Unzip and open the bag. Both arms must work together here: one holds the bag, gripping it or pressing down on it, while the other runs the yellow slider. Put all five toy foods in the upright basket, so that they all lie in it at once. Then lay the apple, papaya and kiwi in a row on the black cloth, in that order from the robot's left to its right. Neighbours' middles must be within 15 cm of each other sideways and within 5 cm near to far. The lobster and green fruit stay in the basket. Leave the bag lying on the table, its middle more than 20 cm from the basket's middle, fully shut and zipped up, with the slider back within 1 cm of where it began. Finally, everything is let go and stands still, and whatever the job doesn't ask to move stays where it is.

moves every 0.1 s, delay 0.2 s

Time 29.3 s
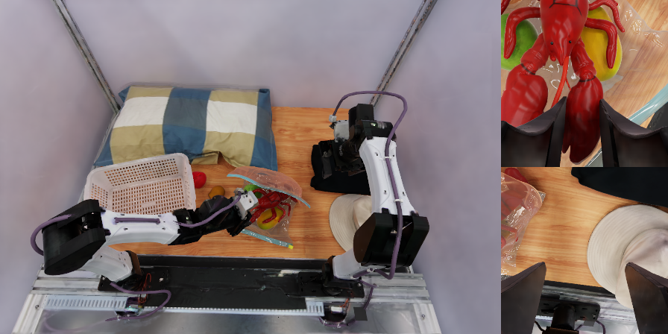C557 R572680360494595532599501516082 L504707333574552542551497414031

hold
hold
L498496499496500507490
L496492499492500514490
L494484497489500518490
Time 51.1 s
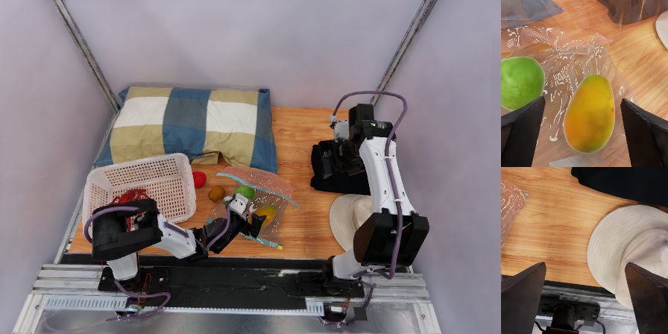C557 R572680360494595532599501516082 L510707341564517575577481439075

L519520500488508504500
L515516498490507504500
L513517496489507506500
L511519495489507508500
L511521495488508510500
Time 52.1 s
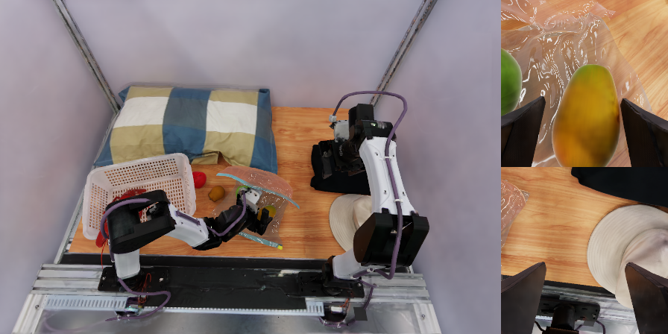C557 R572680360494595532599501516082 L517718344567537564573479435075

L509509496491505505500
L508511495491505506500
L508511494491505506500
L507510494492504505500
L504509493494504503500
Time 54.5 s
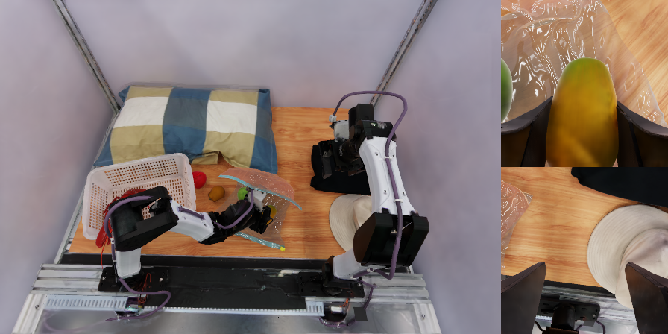C557 R572680360494595532599501516082 L519722343569546556570476433054

L499464501514494483490
L498463500514493484490
L496463500514493484490
L494463500514492485490
L490462499514492486490
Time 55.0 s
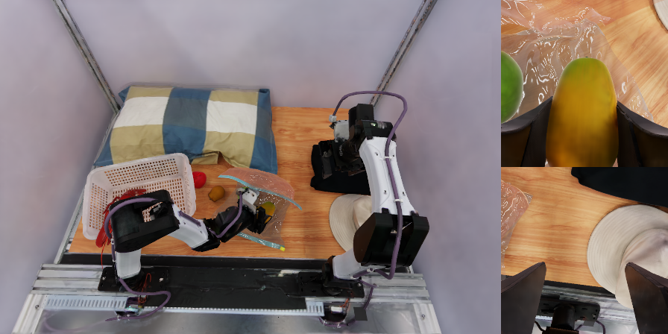C557 R572680360494595532599501516082 L518716343571529564570473434054

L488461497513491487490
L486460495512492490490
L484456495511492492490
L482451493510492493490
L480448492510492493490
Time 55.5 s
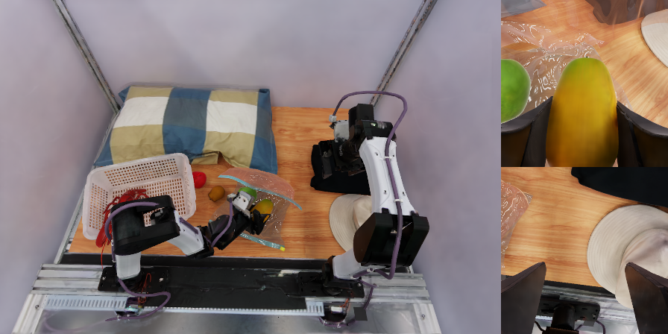C557 R572680360494595532599501516082 L515709342569514571572472436054

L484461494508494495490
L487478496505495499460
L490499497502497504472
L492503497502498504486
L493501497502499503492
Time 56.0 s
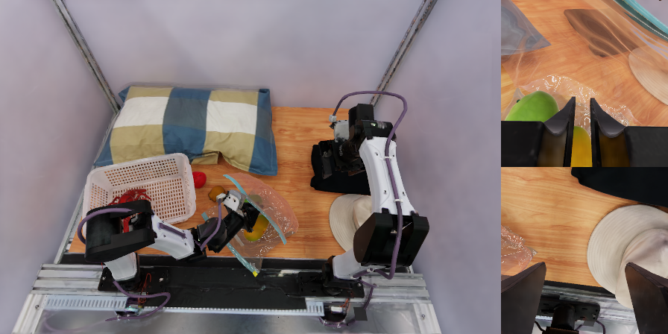C557 R572680360494595532599501516082 L512694340565502576573470438011

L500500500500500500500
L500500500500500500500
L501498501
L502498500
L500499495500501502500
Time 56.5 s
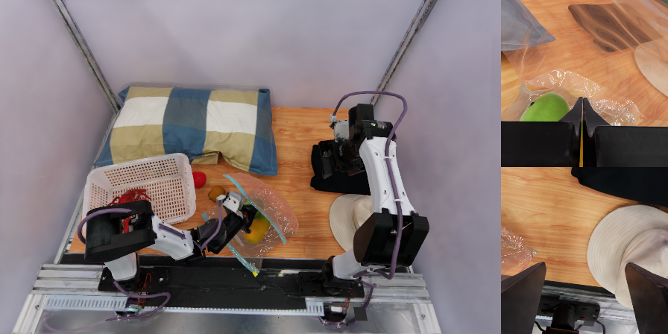C557 R572680360494595532599501516082 L511696340565504576574473439000

L498502486501503508500
L496503481502504511500
L495500484502503509500
L495500492502501506500
L495503500501499505500
L496503501500499504500
L496502501
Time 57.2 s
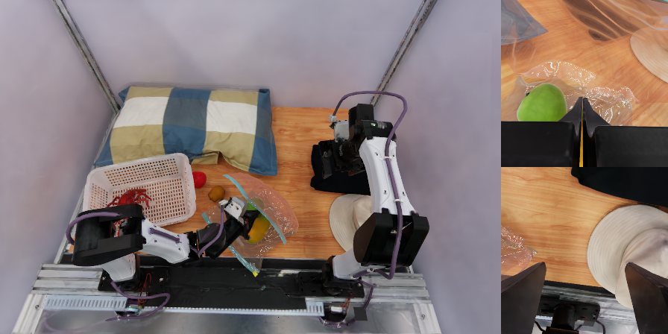C557 R572680360494595532599501516082 L511696335568508573573479435000

L497499501
L498497501
L499497501
hold
hold
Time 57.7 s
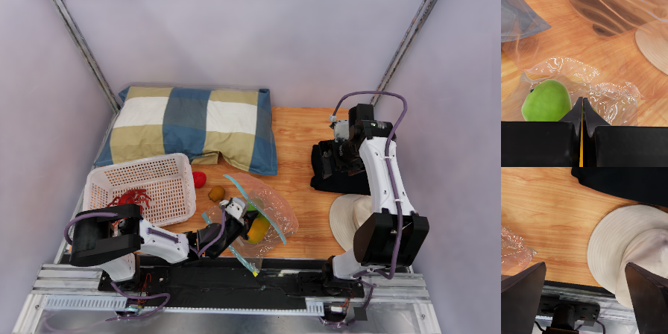C557 R572680360494595532599501516082 L510697335567510574574481435000

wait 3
L499501493501502504519
L497502485502504508519
L495503479502505512536
L495505475503505514521
L494509478502505516533
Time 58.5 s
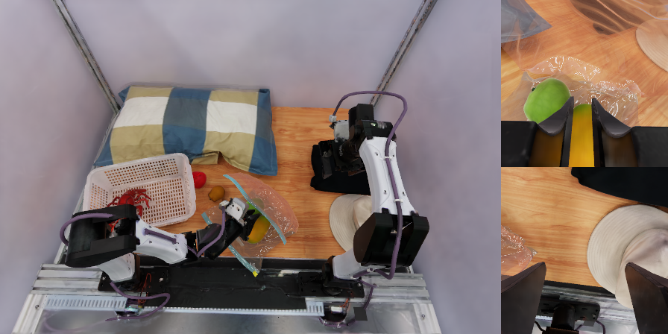C557 R572680360494595532599501516082 L510696333568511573574484434020

L493513482502503516520
L493513486502503515514
L495510492501501511500
L497507493501501509519
L498504494501501507519
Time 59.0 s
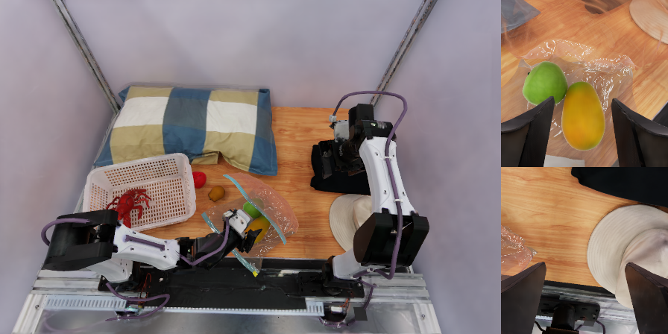C557 R572680360494595532599501516082 L508697325570519569570497429056

L500501491501502506514
L501499490501502506500
L501498491501502506500
L502497494501501504500
L504495498
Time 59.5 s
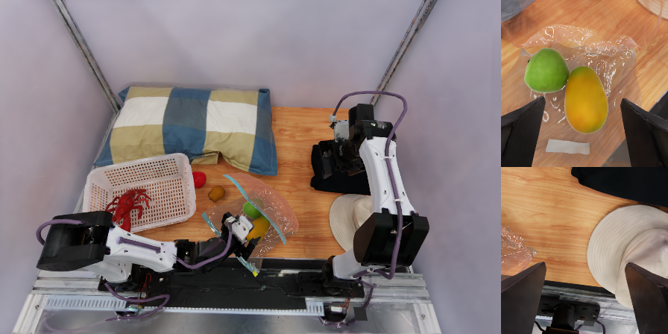C557 R572680360494595532599501516082 L506700322570525567568504427075

L506493500
L507492500
L508491500
L508491500
L507492500
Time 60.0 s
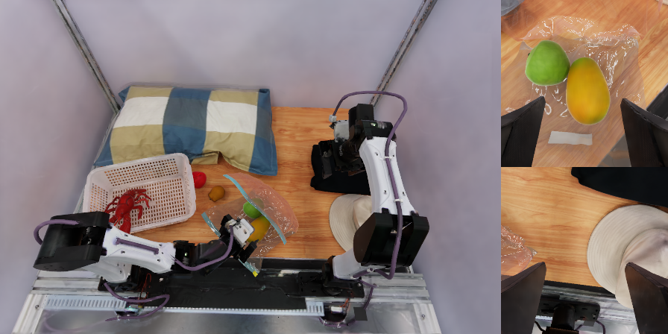C557 R572680360494595532599501516082 L505701321569528567567508427075

L504497500
hold
L501502500
L501502500
L501502500
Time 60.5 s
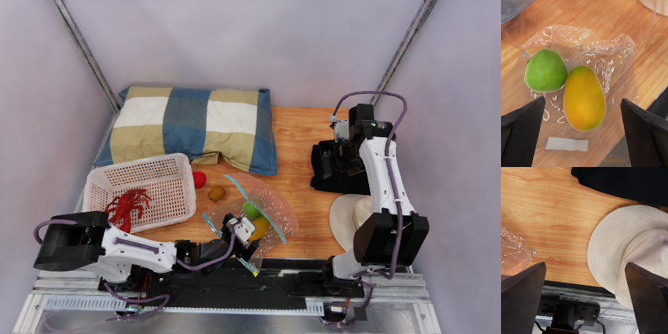C557 R572680360494595532599501516082 L506698321570526567568506427075

L500502500
L500502500
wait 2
L505507503
L510512506498502499500
L513518510
L513518511497501498500
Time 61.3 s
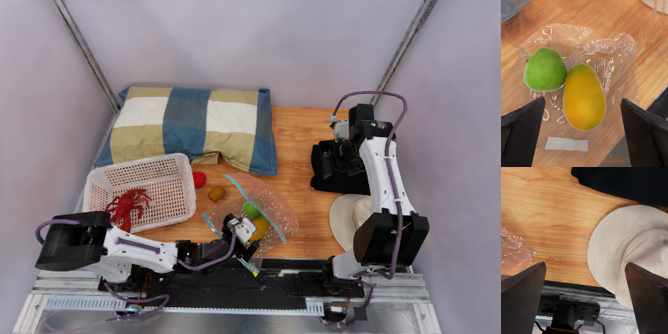C557 R572680360494595532599501516082 L507700321569527567568507427075

L513517512497501497500
L514517510496502498500
L513520510494502500500
L511521510492503501500
L509514507493503500500
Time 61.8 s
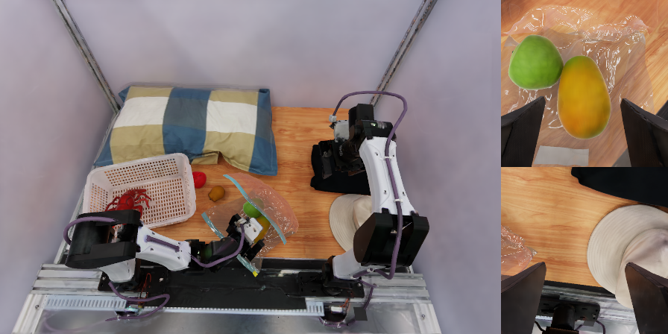C557 R572680360494595532599501516082 L510711325567533566568509427075

L507514506492502501500
L506514504492502503500
L506515505492501504500
L503515504493501504500
L501515503493501504500
